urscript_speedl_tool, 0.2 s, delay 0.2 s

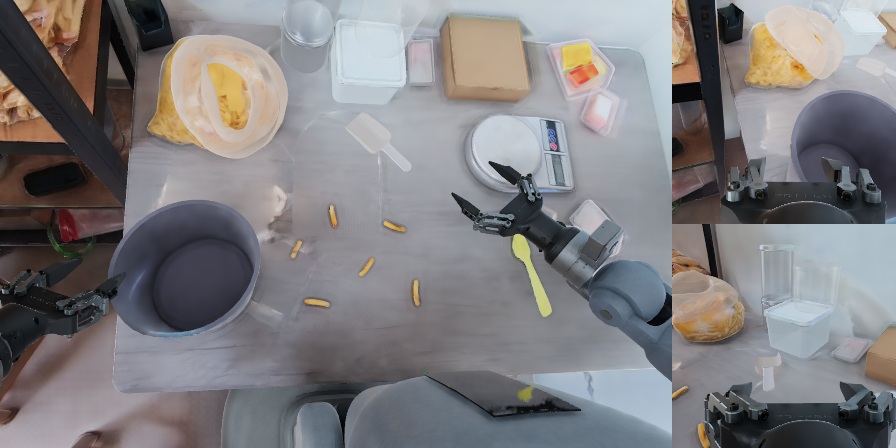R 361 750 284, -60 37 70, 76 1 65, 93. L -202 675 99, 33 75 57, 94 -19 -30, 62. Camera 854, 16 96 25, 99 -16 0

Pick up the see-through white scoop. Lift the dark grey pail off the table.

speedl(in_tool([-0.006, -0.021, 0.053, 0.04, 0.04, -0.04]), a=5) # right
rq_move(26) # right
speedl(in_tool([-0.002, -0.001, 0.000, 0.01, 0.00, 0.00]), a=5) # left
rq_move(104) # left
